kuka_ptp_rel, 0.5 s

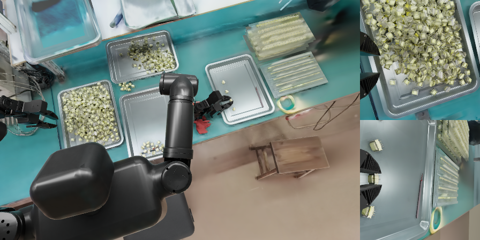R joints 79 -159 -2 -106 101 -71 21, 298 -608 19, 14 -90 -42, -99 -15 0, 17. L joints -93 69 -90 -120 16 32 -79, 400 232 154, -7 -25 -97, -96 28 0, 26. Camera -22 -232 1062, 27 -9 -96, -30 -95 0

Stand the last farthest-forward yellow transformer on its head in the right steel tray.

R: PTP_REL {A1 -2.93, A2 0.01, A3 0.61, A4 -2.81, A5 -0.05, A6 -0.34, A7 -0.12}
R: GRIP(31.2)
L: GRIP(27.4)
